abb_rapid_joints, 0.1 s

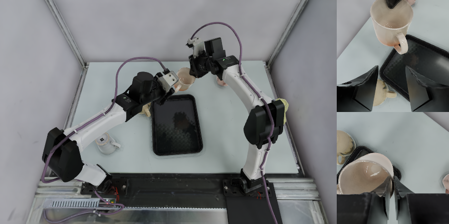R joints 21 110 104 -34 -17 -10, 470 -77 237, 59 53 -61, 65 -76 -4, 6. L joints -37 83 65 -7 4 22, 360 39 244, 68 -60 -42, -73 -61 -31, 48. Camera -178 4 947, 52 3 -86, 2 -100 -2
T_ROB_R: MoveAbsJ [21.4,110.0,104.0,-33.9,-16.6,-10.0], vmax, fine, tool0;
T_ROB_R: g_MoveTo 5.9;
T_ROB_L: MoveAbsJ [-36.9,83.5,65.0,-6.9,4.0,21.9], vmax, fine, tool0;
T_ROB_L: g_MoveTo 48.0;

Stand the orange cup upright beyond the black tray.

T_ROB_R: MoveAbsJ [22.7,109.5,104.2,-35.9,-10.5,-1.3], vmax, fine, tool0;
T_ROB_R: g_MoveTo 0.0;
T_ROB_L: g_MoveTo 48.3;
